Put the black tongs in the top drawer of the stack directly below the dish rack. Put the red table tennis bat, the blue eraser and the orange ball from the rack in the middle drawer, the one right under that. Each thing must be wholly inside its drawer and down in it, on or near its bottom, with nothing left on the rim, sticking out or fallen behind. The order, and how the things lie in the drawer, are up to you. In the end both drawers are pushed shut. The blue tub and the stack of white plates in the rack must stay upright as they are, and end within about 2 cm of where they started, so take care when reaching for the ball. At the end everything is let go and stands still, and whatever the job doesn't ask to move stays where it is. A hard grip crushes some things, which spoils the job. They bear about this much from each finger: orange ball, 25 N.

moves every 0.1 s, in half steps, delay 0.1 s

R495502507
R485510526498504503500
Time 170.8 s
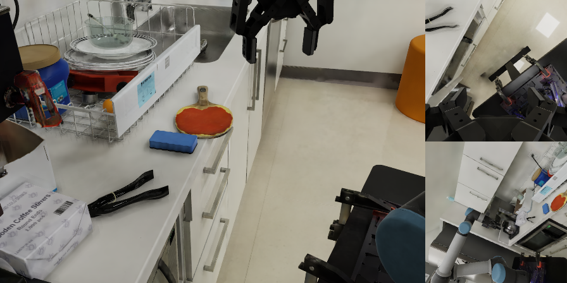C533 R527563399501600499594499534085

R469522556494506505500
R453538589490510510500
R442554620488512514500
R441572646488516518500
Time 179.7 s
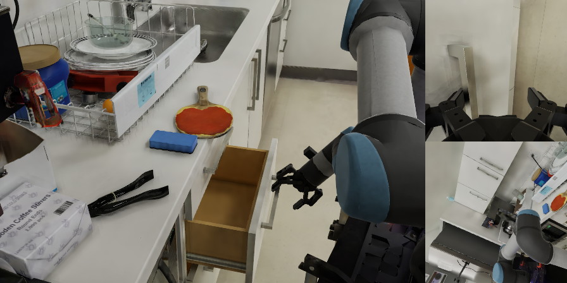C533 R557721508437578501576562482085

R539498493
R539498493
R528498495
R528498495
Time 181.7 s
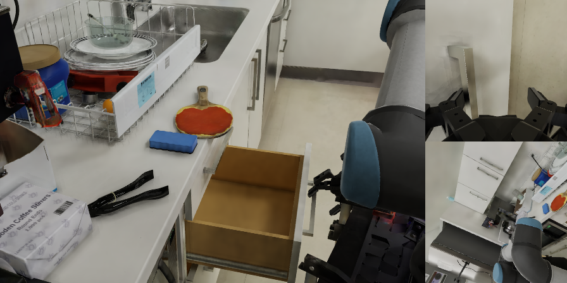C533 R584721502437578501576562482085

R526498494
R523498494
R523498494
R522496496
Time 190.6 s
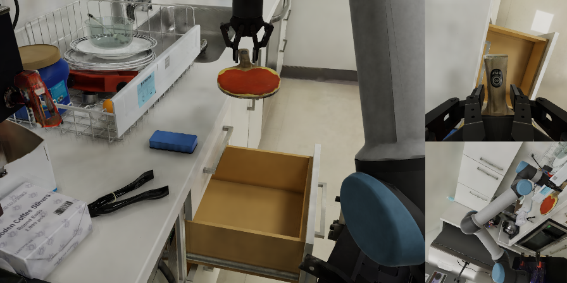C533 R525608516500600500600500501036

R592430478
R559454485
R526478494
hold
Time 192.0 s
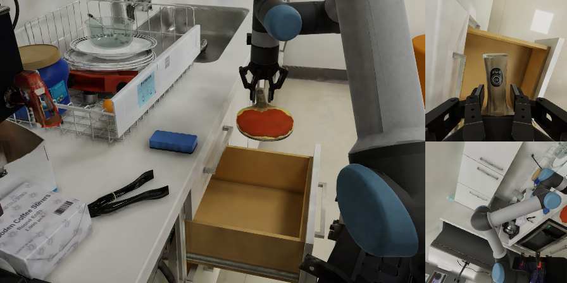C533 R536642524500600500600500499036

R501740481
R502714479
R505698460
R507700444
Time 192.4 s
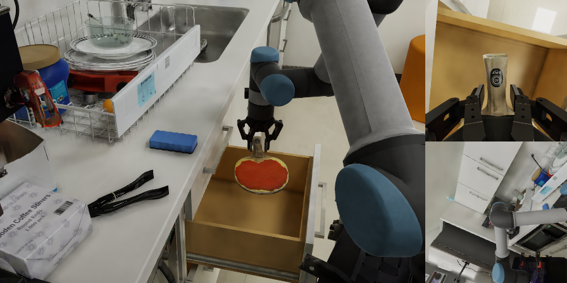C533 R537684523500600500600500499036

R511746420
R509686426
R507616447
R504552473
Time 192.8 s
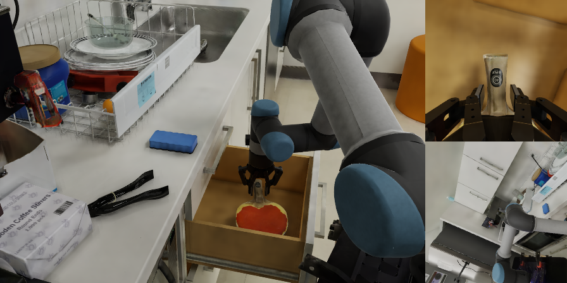C533 R538720511500600500600500499036

R501516491
R501504496
R501504496
R501504496
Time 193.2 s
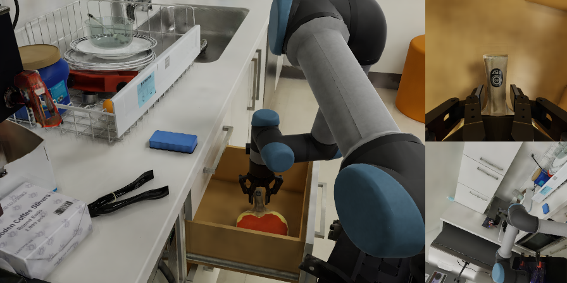C533 R539724509500600500600500499036

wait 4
R501514498
R500526500
R500534500
R499522502
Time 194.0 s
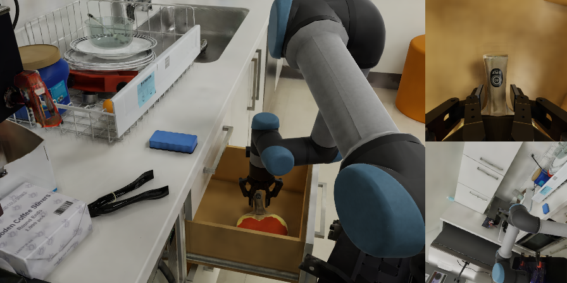C533 R539727509500600500600500499036

R499518502
R498518503
R501520503
R499516504
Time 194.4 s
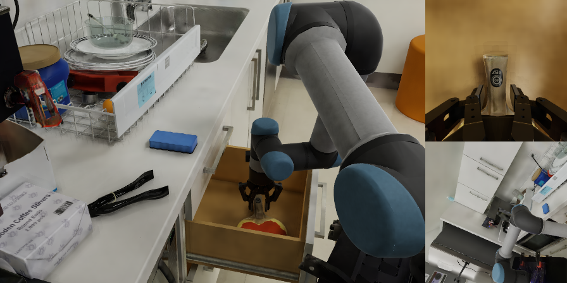C533 R539731509500600499600500499036

R499510504
R498506503
R499502502500500500539
R499500502502500501539
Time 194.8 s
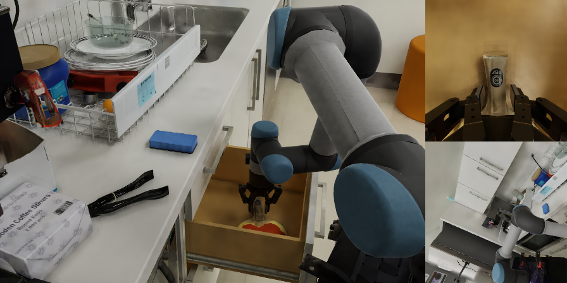C533 R539733509500600500600500499036

R499500502500500500539
R499500502500500500529
R501500503500500500517
R500500500500500500505
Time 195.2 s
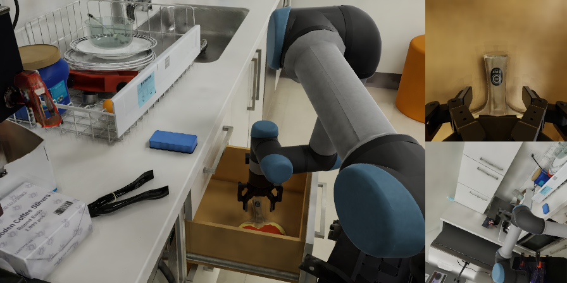C533 R538733509500600500600500499073

hold
hold
hold
hold
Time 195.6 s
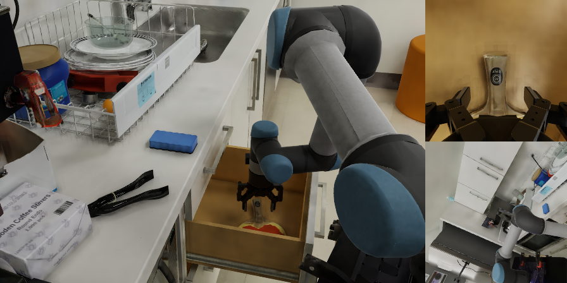C533 R539733509500600500600500499076

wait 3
R501454503
R502406501
R503370502
R505368503
R507368505
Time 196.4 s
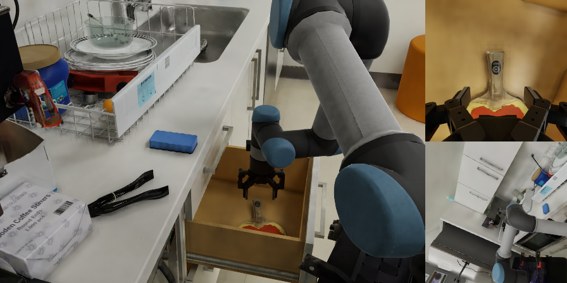C533 R539717509500600499600500499076

R508366503
R508366503502496501510
R508364503503490502510
R506366502503480502508
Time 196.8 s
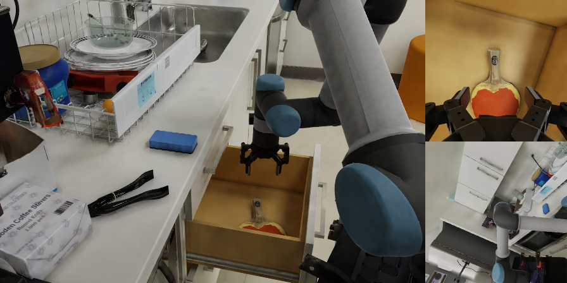C533 R540697509500600499600500500077

R504366501505472503500
R498366499505464503500
R495366497507460505500
R482372488507458505500
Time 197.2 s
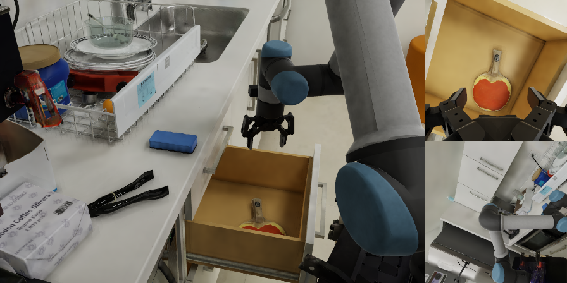C533 R540671509498600502598502519085

R470376480507456505500
R453384466507456505500
R443390459507456505500
R431400448507458505500
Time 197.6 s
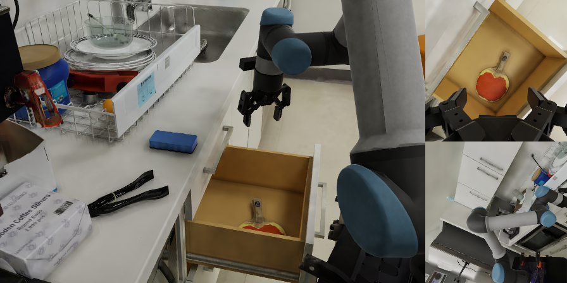C533 R534649505494600505589503545085

R427404447505458503500
R450440463503474502500
R480470484502488501500
R499496497
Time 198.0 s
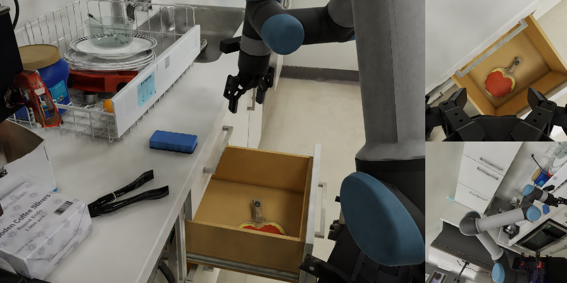C533 R523636498491599506578503563085

R501496498
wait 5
R471498485502490501500
R401496447504462505500
R319492393509430508500
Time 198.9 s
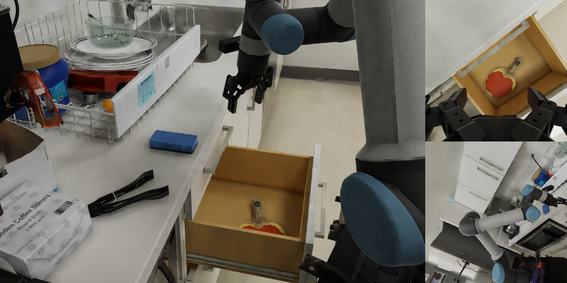C533 R523635497490599506577503564085

R276490349512408511500
R291490338513412509500
R356492374510436507500
R432494436505470503500
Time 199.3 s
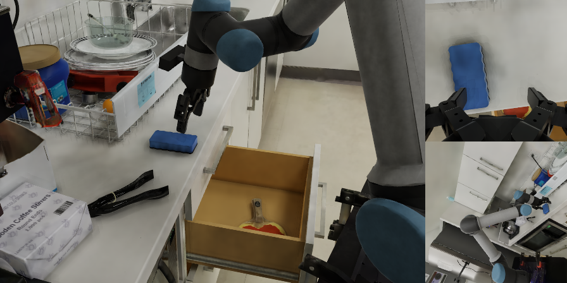C533 R485634471481598505533501595085

R481498485502492501500
hold
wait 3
R497512498
R493522495
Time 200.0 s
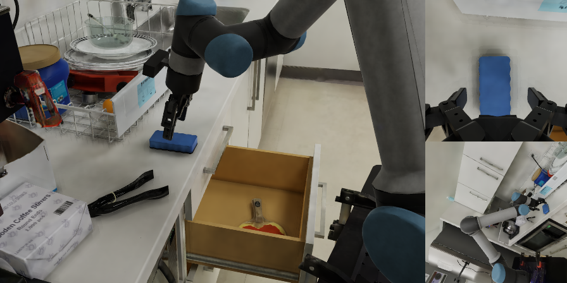C533 R480633466480598505525500597085

R493524495
R495522497
R499520497
R501520498
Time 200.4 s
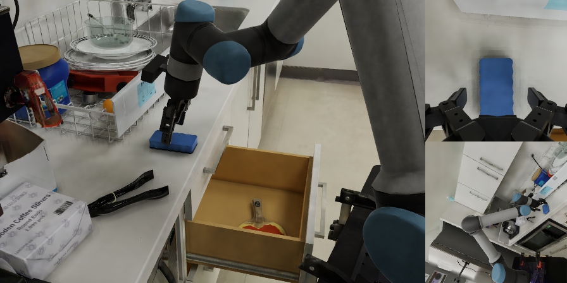C533 R478636465480598505525500597085

R501518498
R501514498498498499495
R502512497498498499495
R501508498500498500482
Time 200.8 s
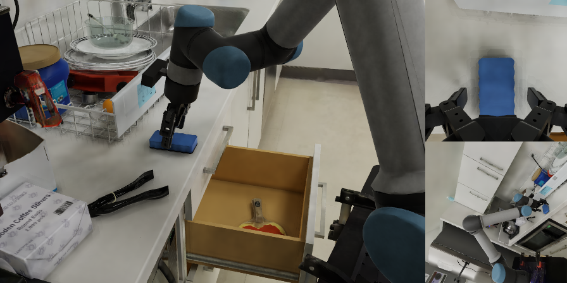C533 R478639465480598505524500597082

R501506498500500500486
R501506498500500500488
R501506498
hold
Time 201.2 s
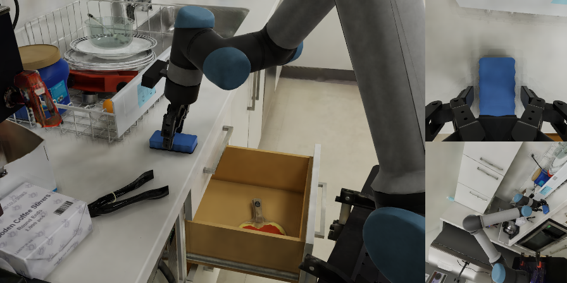C533 R478639465480598505524500597066

hold
hold
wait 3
R500498500500500500460
R500498500500500500460
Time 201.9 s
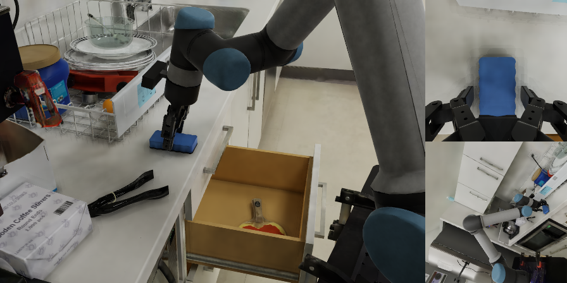C533 R479639465480598505524500597065

R500498500500500500460
R500498500500500500460
R500496500500500500460
R500496500500500500460
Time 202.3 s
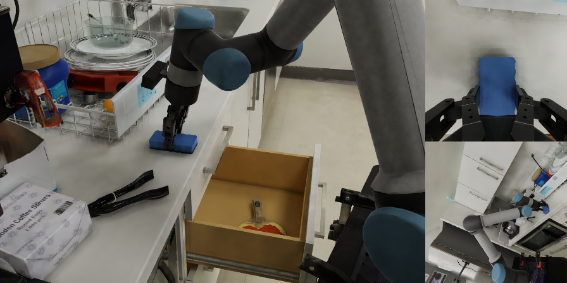C533 R479640465480598505524500597045

R516456501500504500460
R530420501500506500490
R554398506500516500490
R566406509500522500490
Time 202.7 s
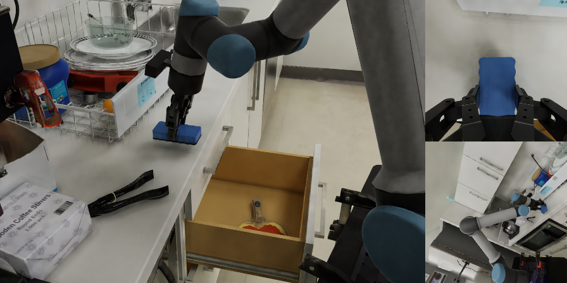C533 R482631465480598505526500596045

R582418515500530500490
R587424518500534500490
R590432521500538500490
R592432522500538500490
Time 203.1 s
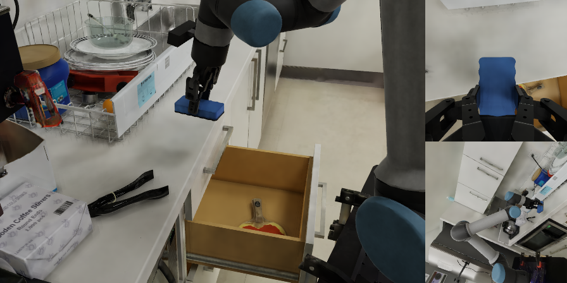C533 R496616468481598509544500590045

R593432520500538500490
R593432520500538500490
R593432520500538500490
R593432520500538500490
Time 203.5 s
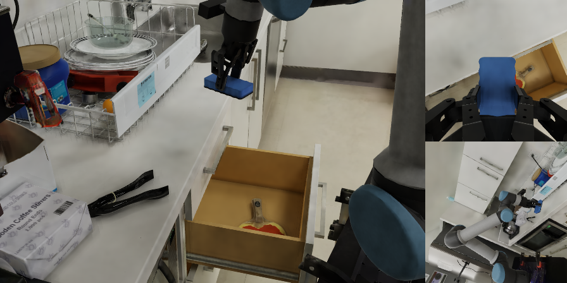C533 R512604472484598513564500577044

R560456512500524500490
R527482504500510500490
hold
hold
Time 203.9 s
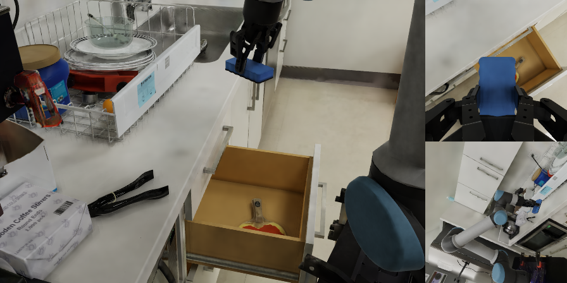C533 R522597474486598515573500568044

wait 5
R500504507500502500490
R501520527500508500490
R503542556498516499490
R506570587498524499490
R511596612498530499490
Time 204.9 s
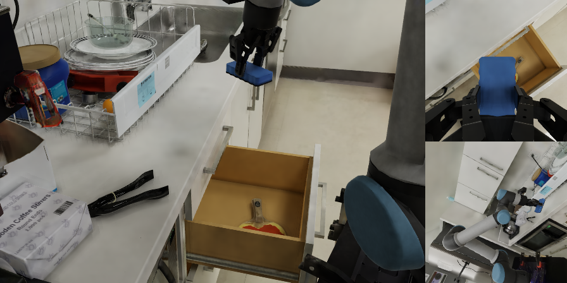C533 R522602480487598515577500563044

R517624628500534500490
R527652635500540500490
R534678635498544499490
R543702629498548499490
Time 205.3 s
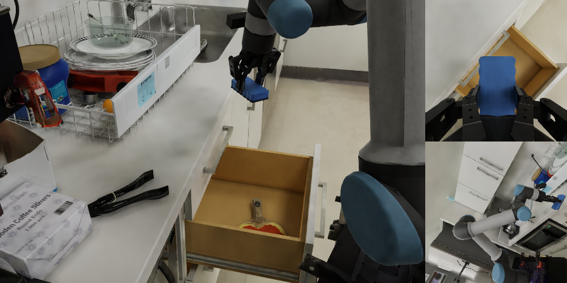C533 R526625502491598517590501544044

R550720614499548497490
R559734594501548498490
R564740573501548498490
R565740550502546501490
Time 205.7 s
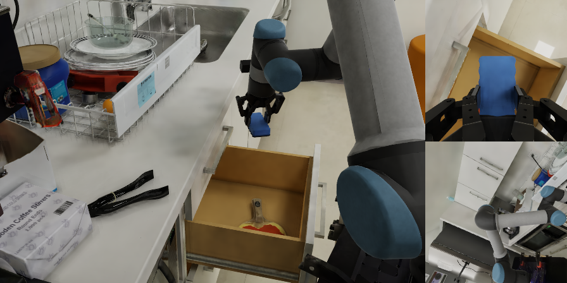C533 R535664521497598519599500516044

R564730527502544501490
R563712507502538501490
R556688492500534500490
R547656484501528498490
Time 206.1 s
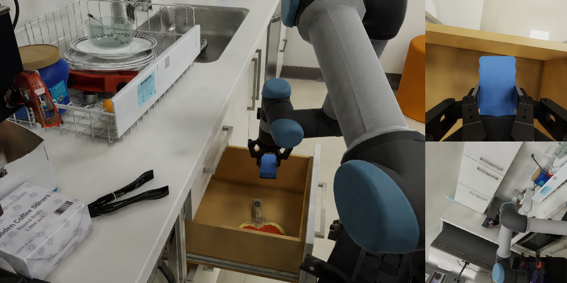C533 R547705526502598520599500489044

R536618483501522498490
R522572489501514498490
R511534495
R503510499
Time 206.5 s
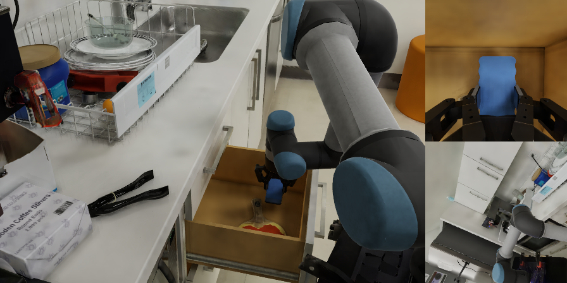C533 R553724523505598520597500477044

R500504500
R500504500
R500504500
R500504500
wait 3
R504512505
R506522509
R510530514
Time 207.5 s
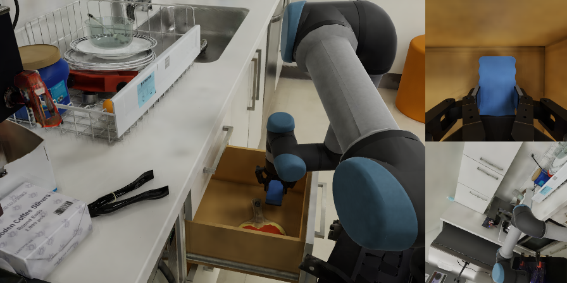C533 R553725524506598520597499476044

R508522510
R507522507
R505522503
R505522503
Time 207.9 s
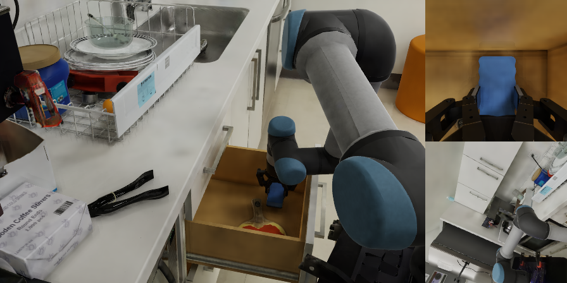C533 R555730526506598520597499476044

R503516502
R502510501
R501508498
R501504498499498502522
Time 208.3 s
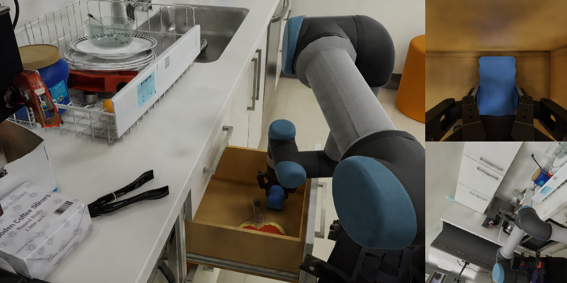C533 R555732526506598520597499476044

R501502498499498502522
R500500500499500502522
R501500498500500500515
hold
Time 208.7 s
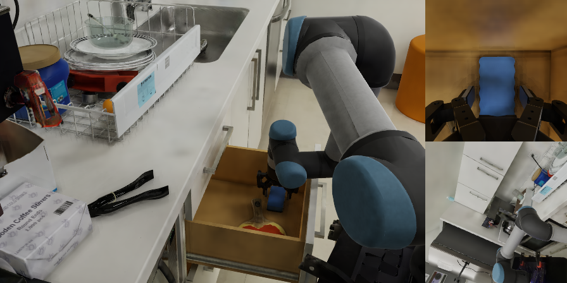C533 R555733526505598520597500476065

hold
hold
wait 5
R496452499
R494406498
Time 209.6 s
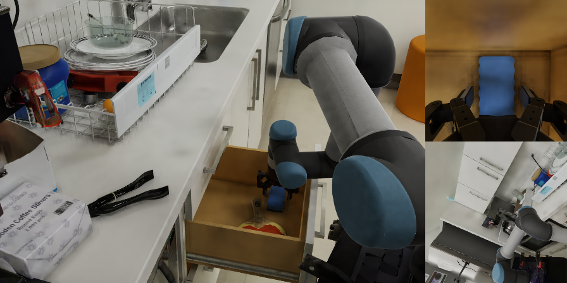C533 R555732526505598520597500477066

R485368494
R478368493
R472368488
R472370488
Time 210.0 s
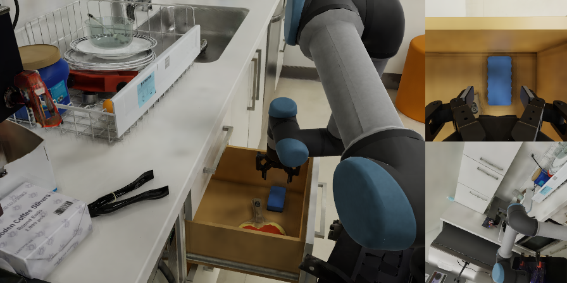C533 R553711524505598520597500477066

R474368489
R477368491
R483366496503500502500
R488366497
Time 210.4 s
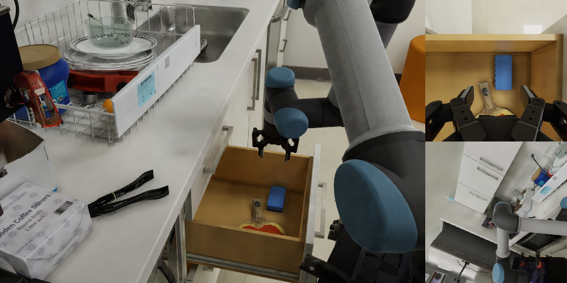C533 R549688522505598520597500477066

R493364500505500503500
R496364499505500503500
R490366500505500503500
R486368500505500503500
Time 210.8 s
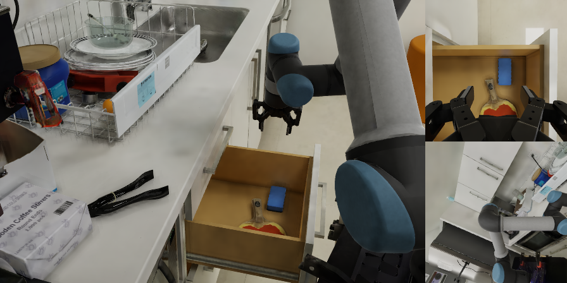C533 R548664522503597523597503477066

R468372497
R454376493
R430386489502498501500
R420392489
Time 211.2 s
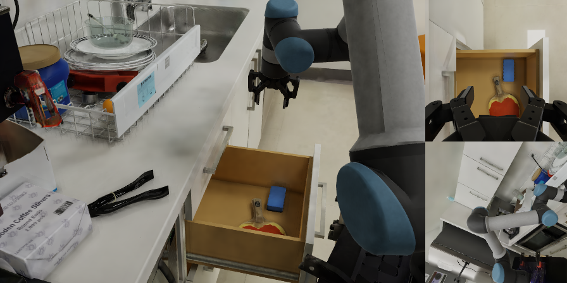C533 R542642521502597524597504477066

R409398488
R406400489
R404400488
R404402488
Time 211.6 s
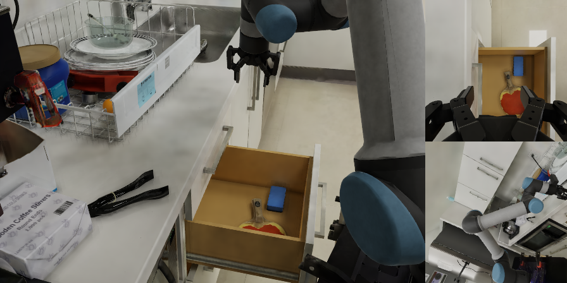C533 R526625518501597524597505477066

R406400489
R404402488
R404400488
R405402486
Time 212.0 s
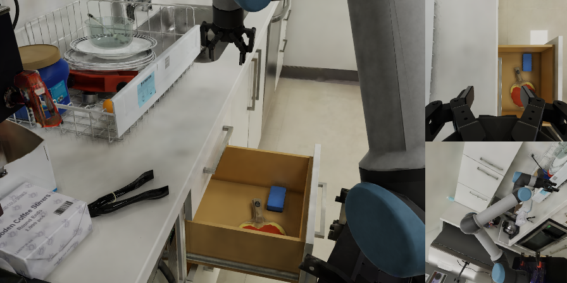C533 R509608516501597524597505477066

R405400486
R405400486
R405400486
R405402486
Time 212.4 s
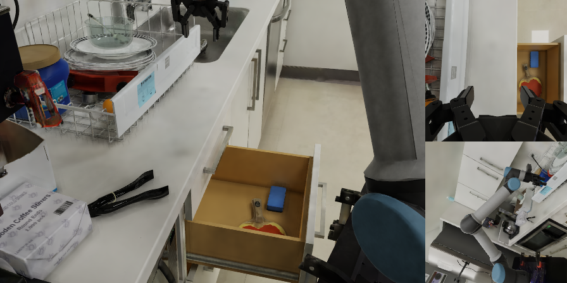C533 R492591513501597524597505477066

R404406485
R404408485
R405410486
R405410486
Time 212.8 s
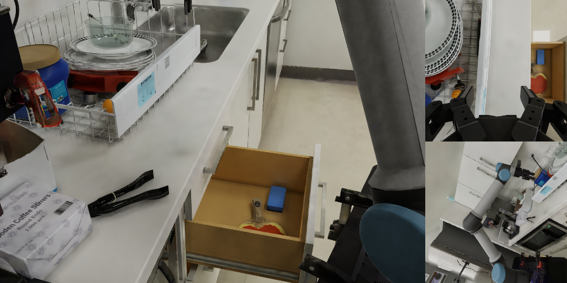C533 R476574511501597525597505477066

R439442490
R472476495
hold
hold
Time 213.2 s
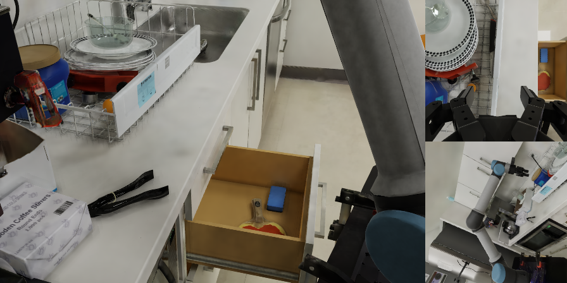C533 R466565509501597525597505477066

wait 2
R476536503
R423630510
R363746508
R394696503
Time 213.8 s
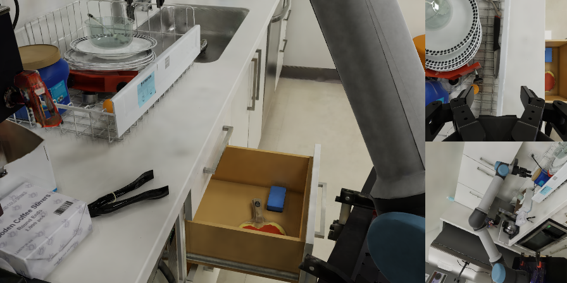C533 R461572510501597525597505477066

R393722483
R401728468
R417700470
R455614477
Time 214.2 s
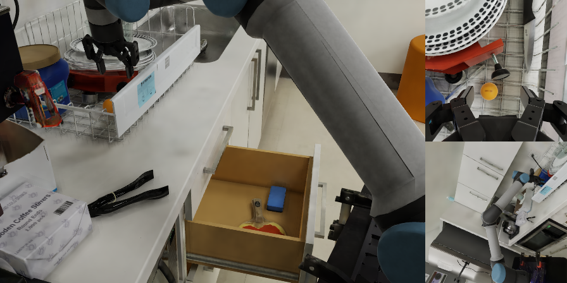C533 R438621507501597525597505477066

R484538491
R487530494
hold
hold
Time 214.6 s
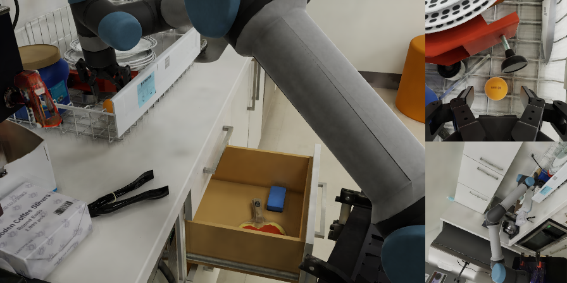C533 R434631505501597525597505477066

hold
R498510499
R497522498
R497532498
R497532501
R499530502
R501524503
